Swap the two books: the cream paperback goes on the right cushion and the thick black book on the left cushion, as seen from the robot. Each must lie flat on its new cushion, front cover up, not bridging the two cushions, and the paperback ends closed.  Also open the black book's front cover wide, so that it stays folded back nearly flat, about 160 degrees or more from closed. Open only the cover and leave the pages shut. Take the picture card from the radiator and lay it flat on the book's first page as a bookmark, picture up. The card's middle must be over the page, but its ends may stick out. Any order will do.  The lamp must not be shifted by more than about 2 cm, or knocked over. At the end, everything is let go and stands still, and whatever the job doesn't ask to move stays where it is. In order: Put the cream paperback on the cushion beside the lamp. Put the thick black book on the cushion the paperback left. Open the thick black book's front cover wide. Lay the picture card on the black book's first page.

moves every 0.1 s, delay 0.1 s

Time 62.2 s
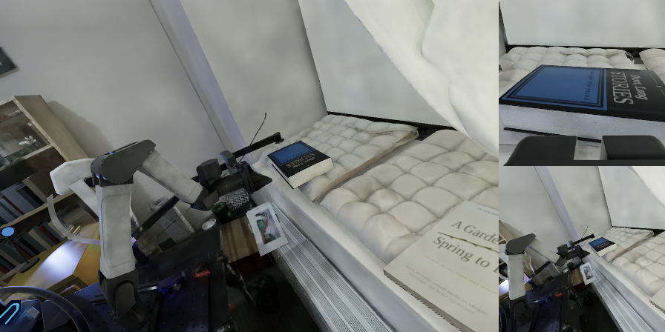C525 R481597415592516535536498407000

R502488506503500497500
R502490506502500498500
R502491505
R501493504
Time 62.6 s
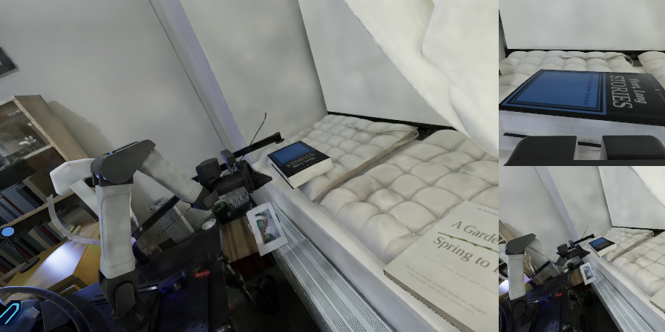C525 R482595416592514535536499407000

R500496502
R500497501
R500497501
R500497501
R500497500
R500498500
R500498500
R500498500
R500498500
R500498500
R501498500
hold
R500498500
hold
R506499502
R511499503501501500500
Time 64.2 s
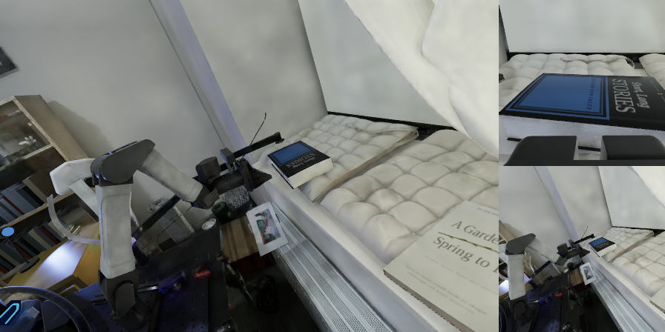C525 R482594417592514536536499407000

R516501504500502500500
R517508502499503501500
R518514500497503502500
R519521497496503503500
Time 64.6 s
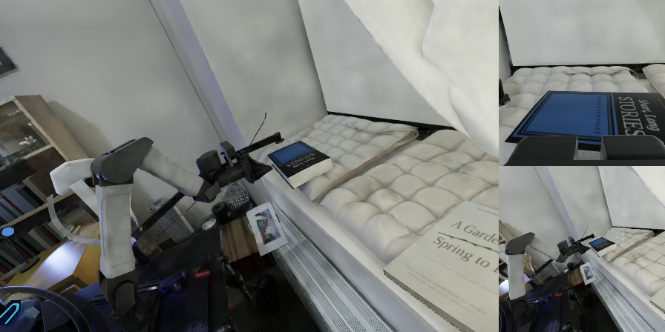C525 R486588422593509536536502407000

R521523494496503503500
R522520494496503503500
R520517495496502504500
R520516494496502504500
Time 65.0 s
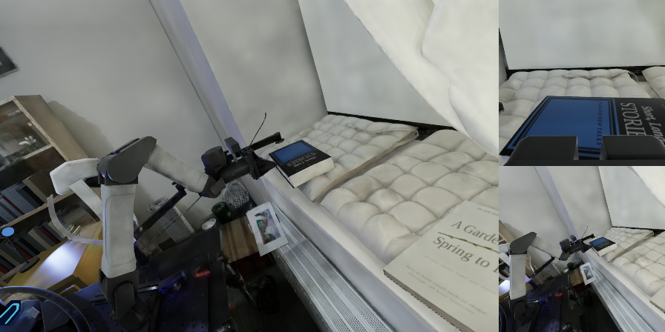C525 R490588423593510534534502406000

R517513492497501503500
R514510491497501502500
R511509491497501502500
R510505491497501502500
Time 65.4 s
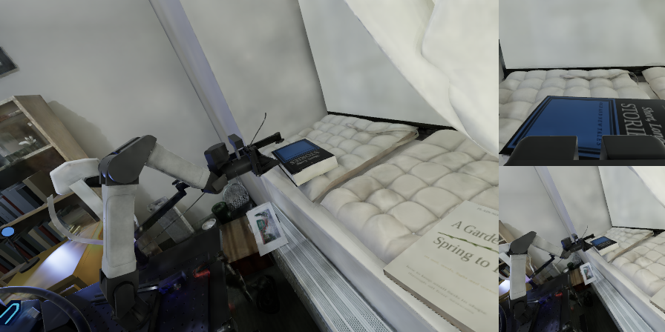C525 R492587423593511534534501406000

R511498492498502502500
R512491492
R512484492500501500500
R513477492
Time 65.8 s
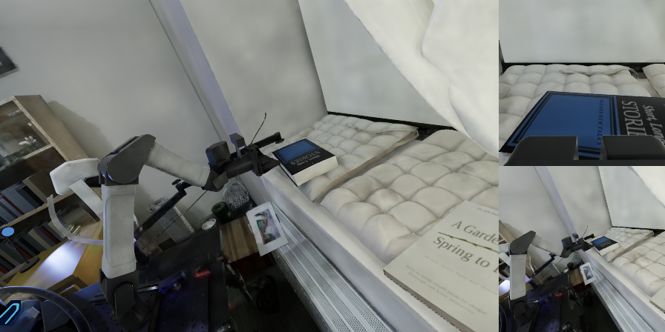C525 R492588424593515534535499406000

R517468493501500498500
R521460494502499498500
R527453495503498497500
R530451496503498497500
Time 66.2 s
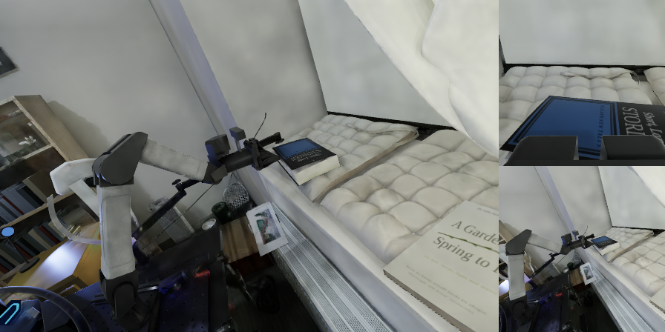C525 R495580424592516536536499407000

R535455498502497497500
R538462499501497498500
R541472499501497499500
R543483498500496500500
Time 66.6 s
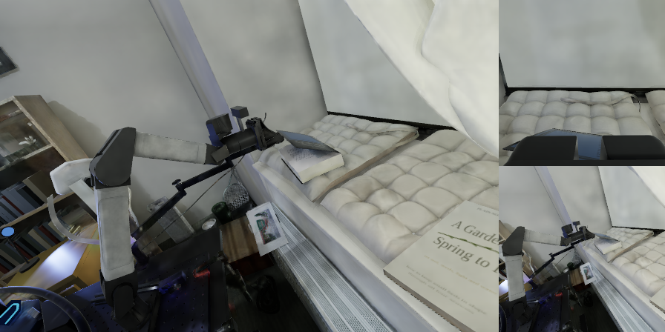C525 R506563426592512538538501407000

R545500499498496502500
R545518501495494505500
R545532502494493507500
R545535501494493507500
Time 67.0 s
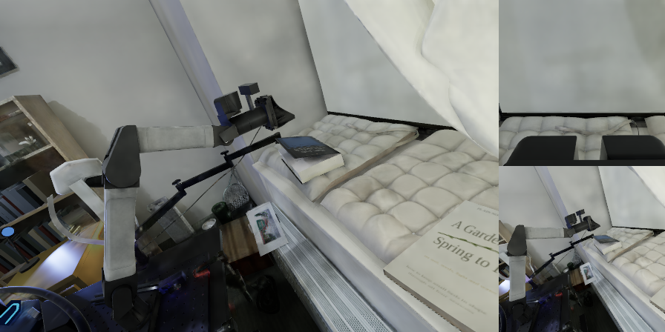C525 R520555426591511540540502408000

R541535500495494506500
R536534500496494505500
R531536500497494505500
R528539499496494505500
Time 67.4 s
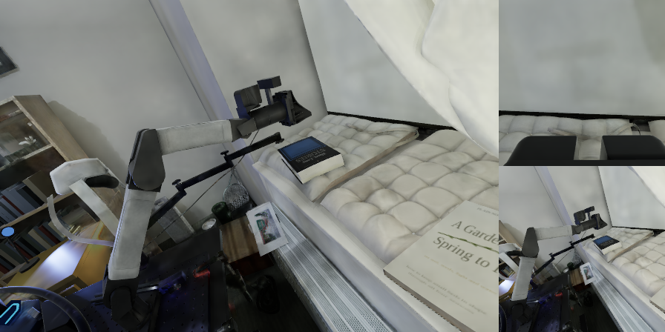C525 R531558426589514543543501410000

R525542498496495505500
R521543496496495505500
R518542496496496506500
R513538496496497506500
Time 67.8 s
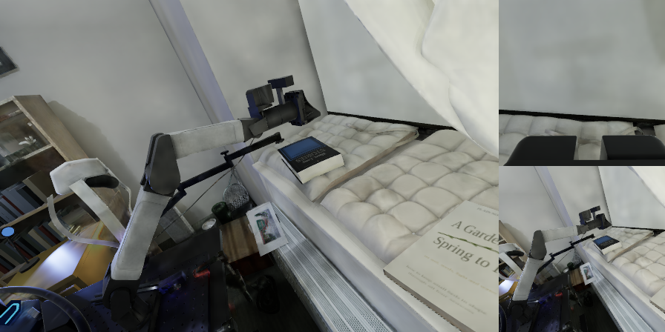C525 R537562426587516546547501412000

R512536496497497505500
R511535496497498504500
R512538495497498505500
R512541493496498505500
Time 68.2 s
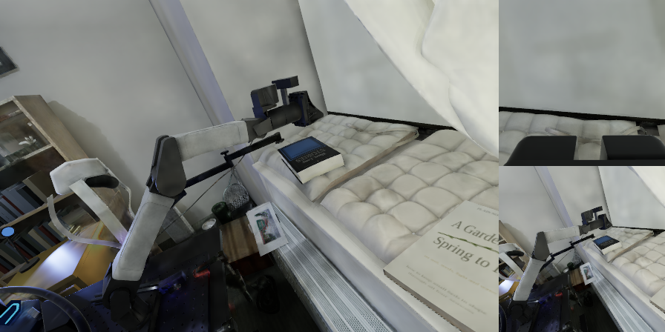C525 R538563427586516548548501412000

R512542492496498506500
R512541492496498506500
R510537493496499505500
R508534494497499504500
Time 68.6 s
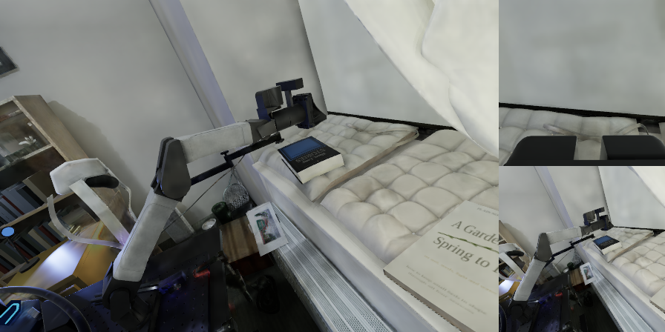C525 R540566426586518548549501413000

R506532495497499504500
R506532495497499504500
R506532494497499504500
R506532494497499504500
R506529495497500504500
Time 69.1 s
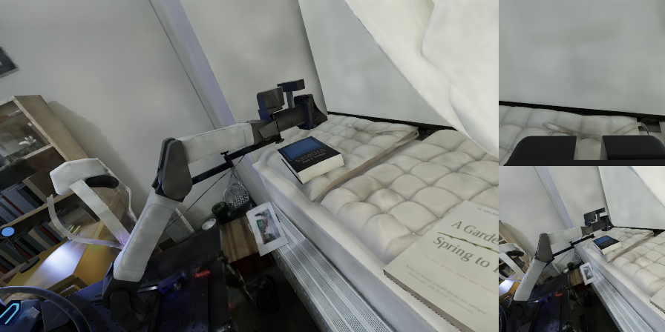C525 R541569426585519549550501413000

R504521495498500503500
R502508498
R500497500
R499494501
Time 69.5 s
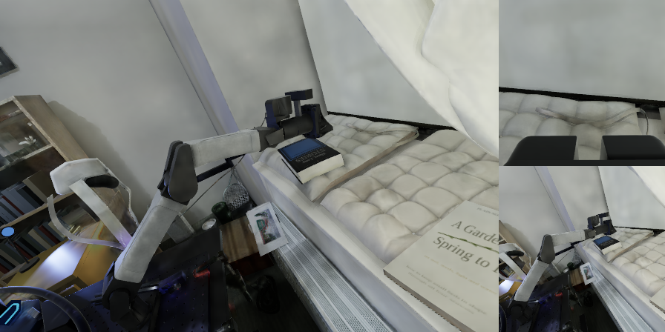C525 R542575425584523548550501413000

R499494501
R499494501
R499494501
R500494501
R500494501
R500494501
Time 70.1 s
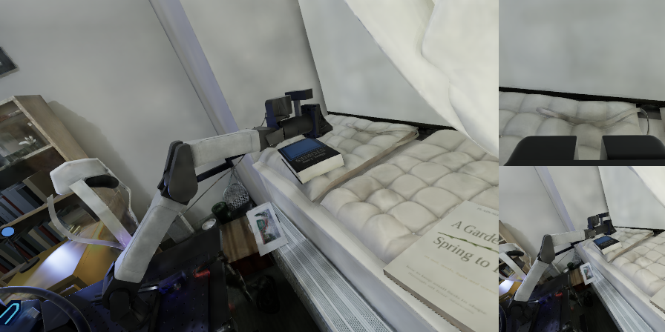C525 R542575425584523549550501413000

R499497501
hold
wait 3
R484500499500502501500
R470501497499503501500
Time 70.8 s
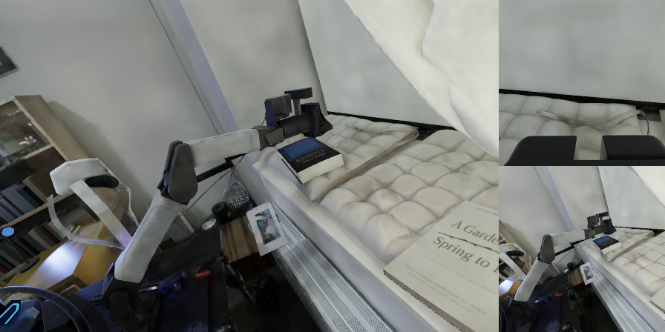C525 R541575424584522549550501413000

R458500495499504502500
R463490500500504500500
R462483502502504499500
R460483499502505499500
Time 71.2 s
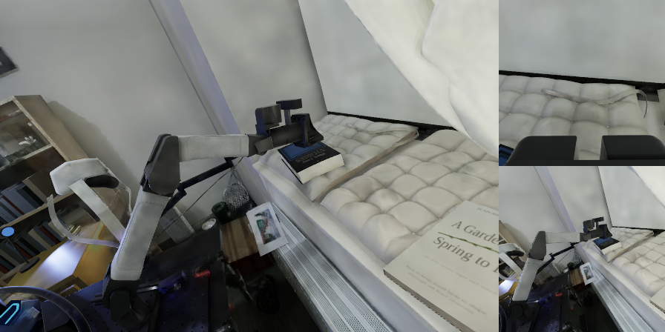C525 R530579423585526546548499412000

R456489494502507501500
R465491495502506500500
R464493495502506500500
R460495494501506501500
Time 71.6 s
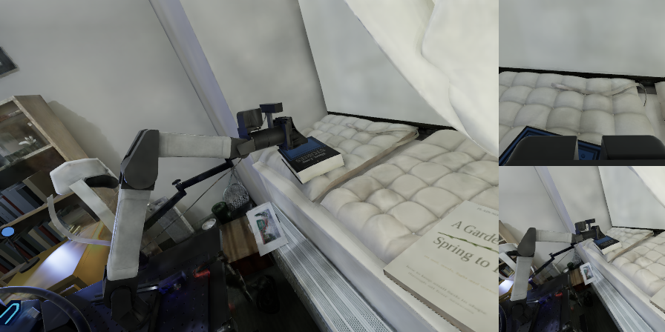C525 R518577423586527543545499411000

R455496493501507502500
R464492496502506500500
R464494496503507499500
R462499493503508499500
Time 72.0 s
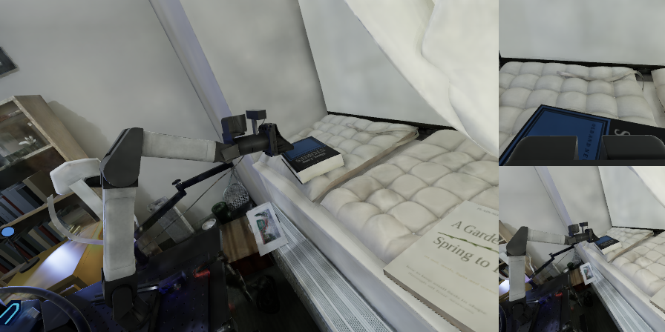C525 R505577422587528540542498409000

R458504491502508500500
R462513493502509499500
R470517494503509497500
R477521492503509497500
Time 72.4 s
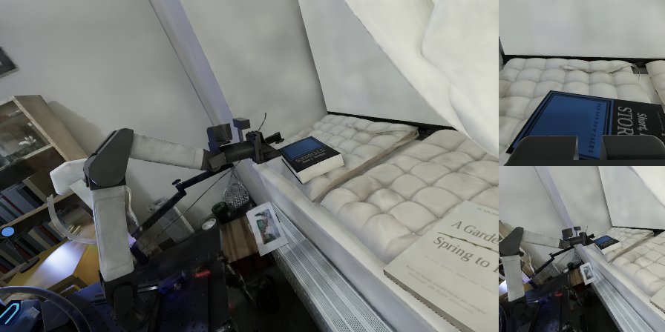C525 R494581422590526535537499407000

R485517490501508499500
R492519491501506499500
R495521494502505497500
R495527495500504498500
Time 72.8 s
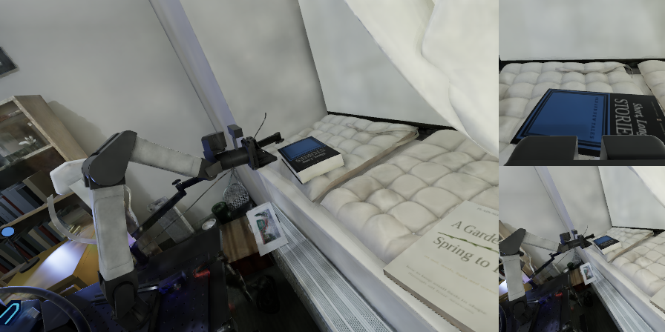C525 R492580421593517532532502405000

R493536495497503501500
R493539495495502502500
R495534495496501500500
R497531495497501499500
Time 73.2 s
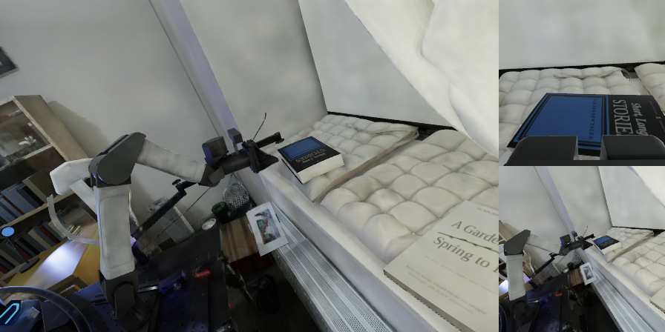C525 R492584421594514530530503405000

R497532495496501500500
R497533495495501500500
R496530494495501501500
R495527493495501502500
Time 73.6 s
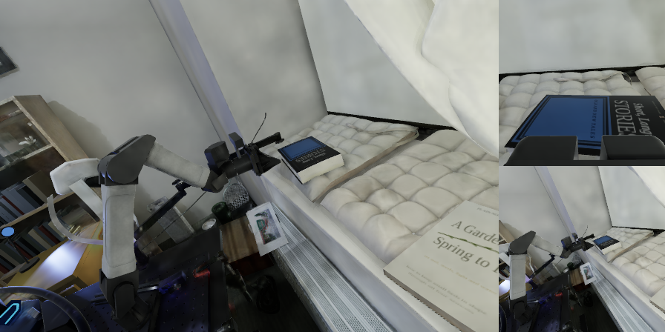C525 R493586422595510530530503405000

R495524493495501502500
R495522494496501502500
R495523494496501503500
R494523494496501503500
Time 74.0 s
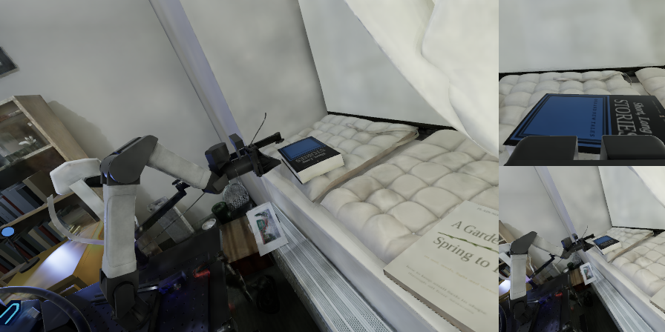C525 R493587422595510530530502405000

R495520495496501503500
R497511497
R498502500
R499499501
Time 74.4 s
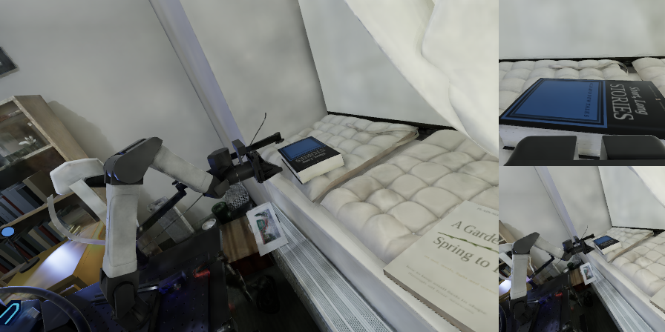C525 R492593420595514529529500404000

R499499501
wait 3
R505500501
R510502502500501500500
R515502503
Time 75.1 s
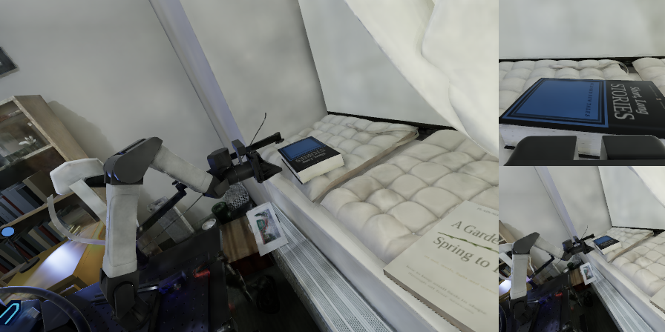C525 R492593420595514529529499404000

R519501504
R519494505
R520490504
R519486502502501498500
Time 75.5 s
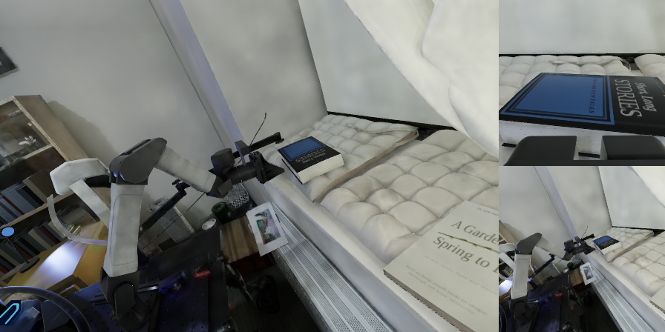C525 R494595422595515528529498404000

R516485501
R513485500
R512482500
R513477501503500498500
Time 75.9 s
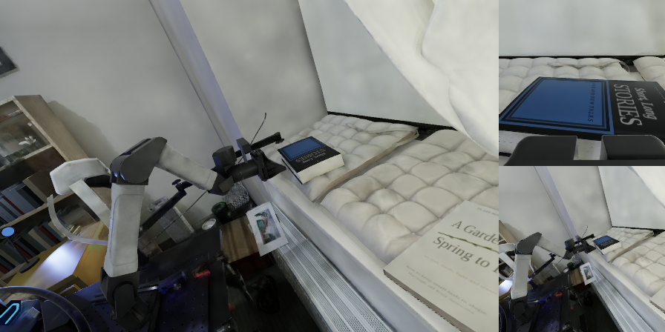C525 R495595422595516527528497404000

R514471501504500497500
R513467501504500497500
R513464502505500497500
R513458502506500496500
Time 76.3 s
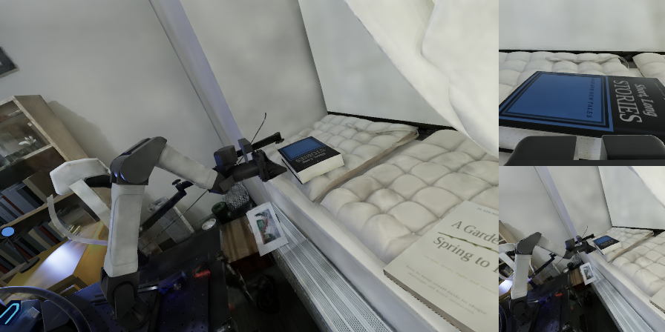C525 R496596421595519527528495404000

R514452503507500495500
R513452503507500494500
R513454503508500494500
R512460502507500495500
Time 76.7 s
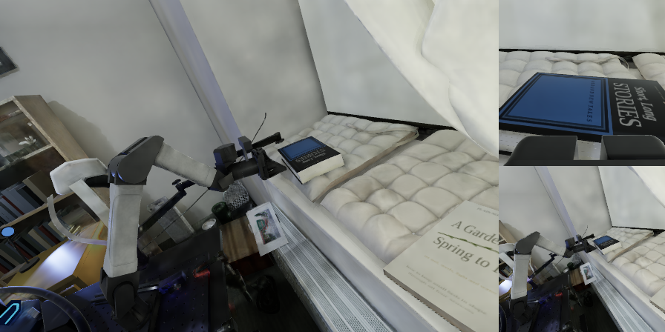C525 R496593421595519527528495404000

R512463502507500495500
R512463502507500495500
R512463502507500495500
R510467501506500496500
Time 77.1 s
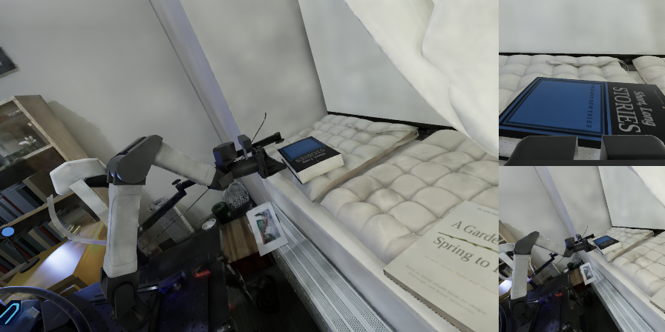C525 R497590422595517527528497404000

R506477502504500497500
R502492502
R501503501
R500506499
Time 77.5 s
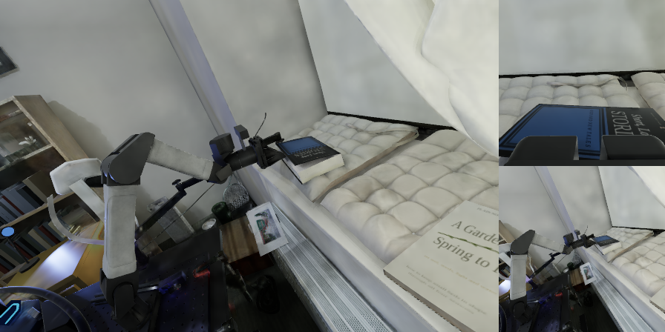C525 R499582422595512528528500404000

R500506499
R500506499
R500505499
R500506499
R500505499
R500505499
R500505499
R500505499
R505503500
R510501501
R514497502
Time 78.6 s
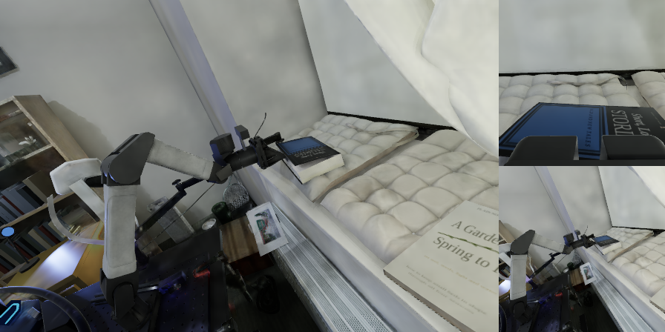C525 R500583422595514527528499404000

R516494504
R513491504500498500500
R510488504499496501500
R508484505499495501500
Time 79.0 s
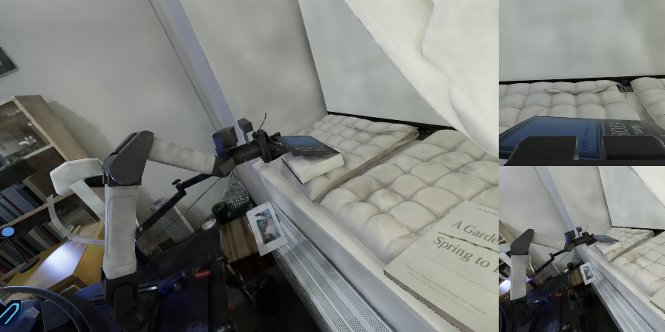C525 R505579422595514528528499404000

R507474505500494499500
R515463508502494497500
R522456509502494497500
R530452509503494496500
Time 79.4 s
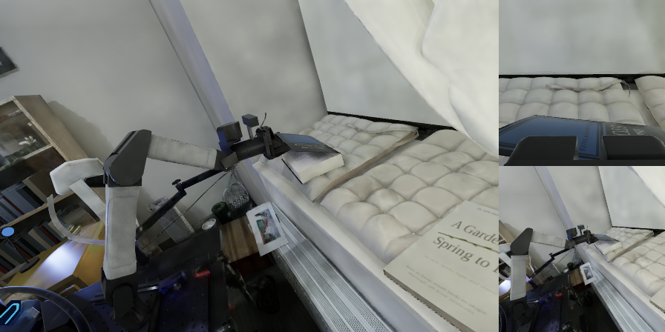C525 R509575423593518531532498405000

R534458508503494496500
R536475507501493498500
R537494507499492501500
R537512506497492503500
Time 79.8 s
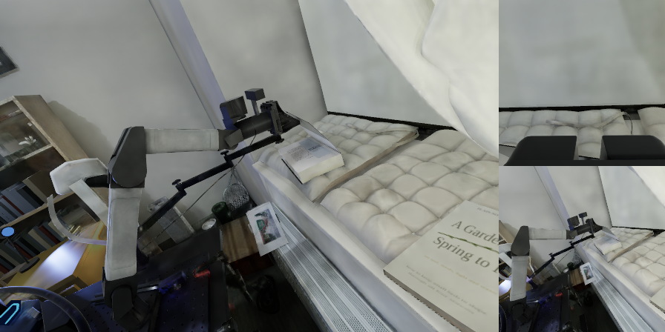C525 R522559424593512536536502407000

R538519506496492504500
R533521506497492504500
R528519507498493502500
R522518507498493502500
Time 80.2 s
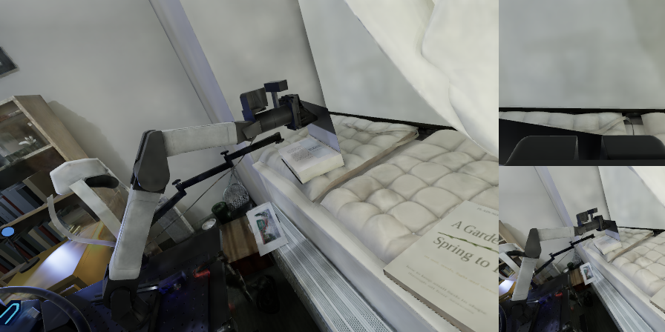C525 R535562423590517540540502408000

R519520507498493502500
R517522507498494502500
R515524505497495502500
R511525505497495502500
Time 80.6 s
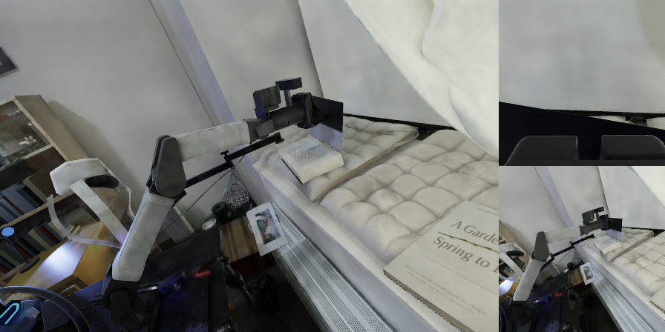C525 R541565423588518543544502410000

R506521505498496502500
R504519505498497502500
R504517505498497501500
R505518504498497501500
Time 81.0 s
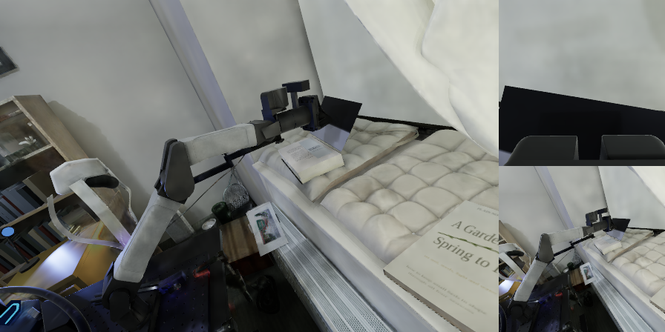C525 R543568423587519545546502411000

R506521503498497502500
R506523502497498503500
R505522502497498502500
R503518503498498501500
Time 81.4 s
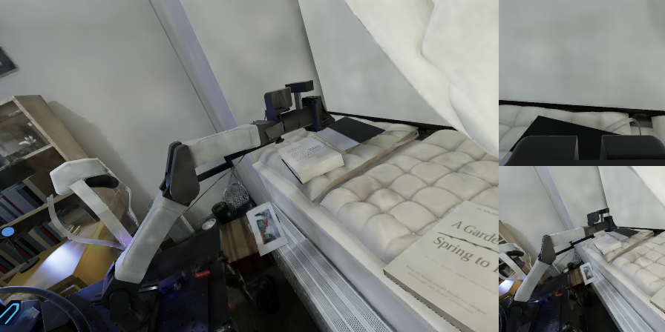C525 R545570423586521546547502412000

R501515504
R500513504
R500512504
R501512504
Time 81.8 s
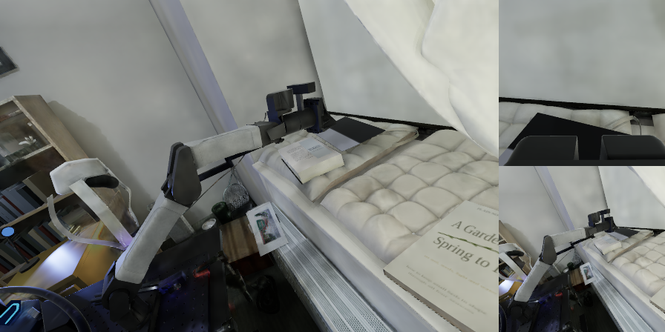C525 R545571423586522547548502412000

R501512503
R500509503
R499504502
R499499502
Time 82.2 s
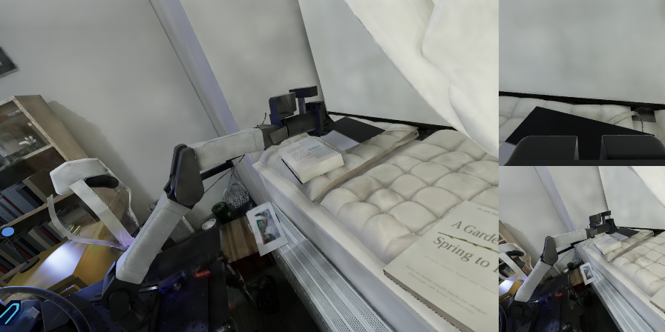C525 R545575423585523547548501413000

R499498502
hold
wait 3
R476494488497497506500
R453489475494493511500
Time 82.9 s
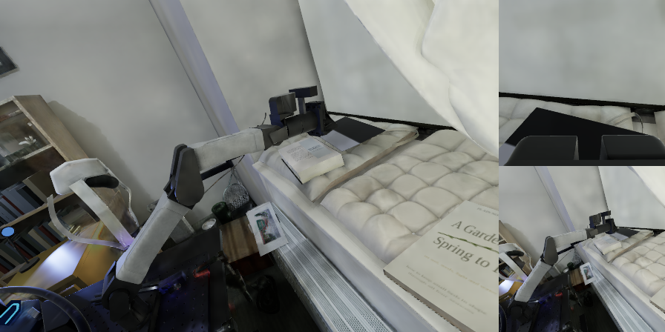C525 R544577423584525547549501413000

R434480468492491513514
R430455467494490510507
R430447471495492507510
R428456474494493507500
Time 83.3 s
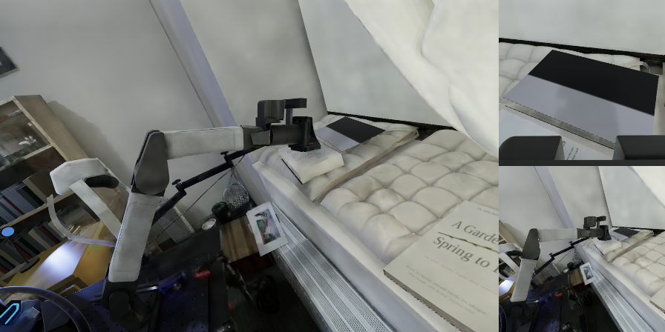C525 R521577412572548550557501418006

R424476478492493509518
R420492481490494512509
R416499487489493513516
R416497488490493512509
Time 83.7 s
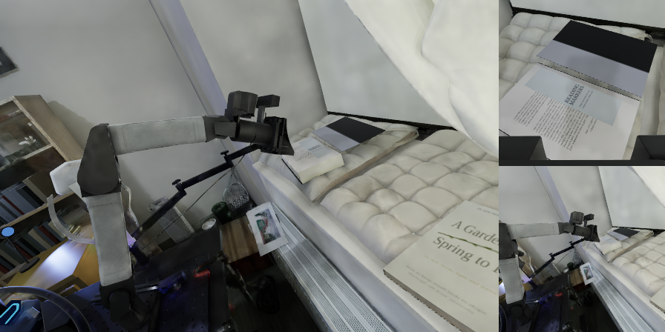C525 R496575404560565548562501421029

R419492485490494510516
R421490482490495509509
R422492482490496509516
R422495481490497510509
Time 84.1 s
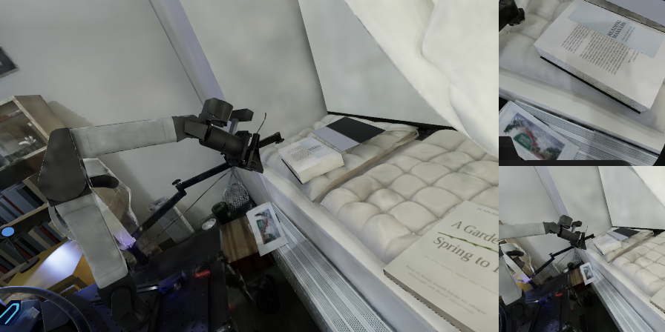C525 R469576399543579543569501428050

R449496486494499506505
R476494491
R493495493500503499500
R495496491500504499500
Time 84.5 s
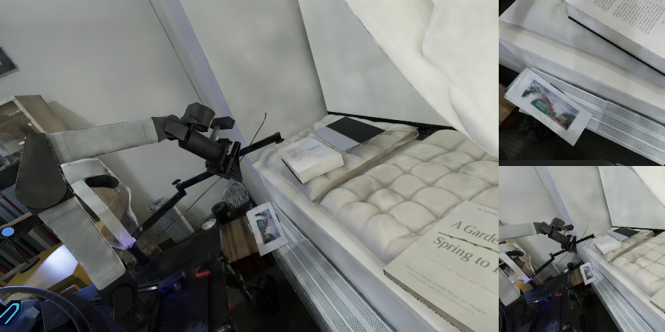C525 R457575398537584540572502430056

R494496491500504499500
R494496491500503499500
R496494494
R498495497
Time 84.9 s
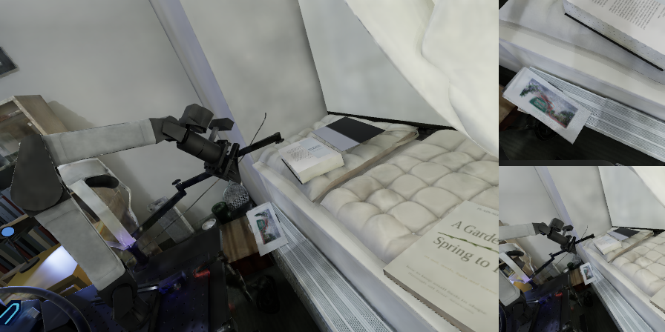C525 R456575396539583539570501429056

R498499498
R498502499
R499502500
hold
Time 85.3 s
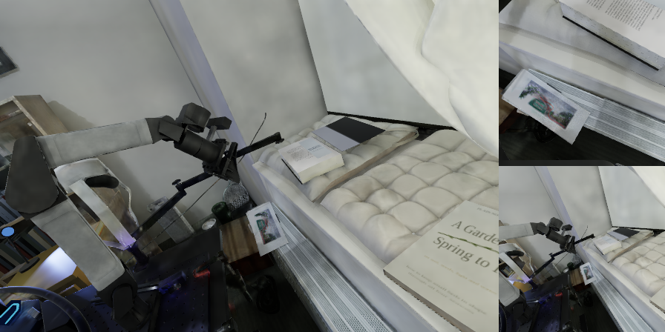C525 R456574396539583539569501428056

hold
R508516503493498496500
R517532505486497492500
R525550506478495487500
R527567503470494486500
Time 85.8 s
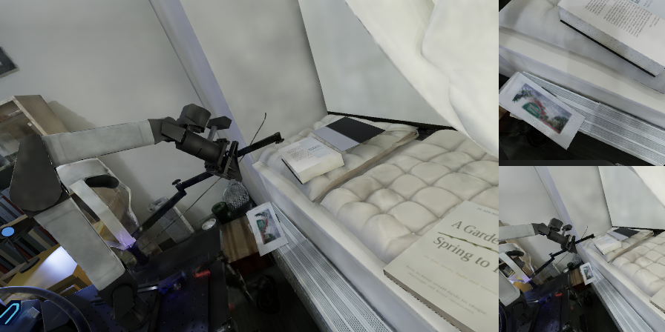C525 R460579399546582535570491429056

R524570497466494485500
R523565495466493484500
R520558494466492482500
R517554494466492482500
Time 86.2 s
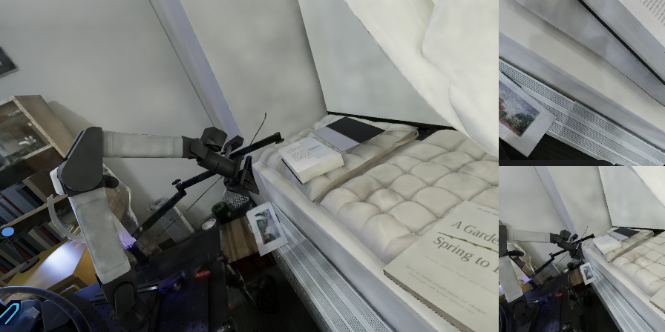C525 R465597401555582516571464440056

R510552493465492482500
R506551494465491482500
R500549497466490481500
R494548500466490480500
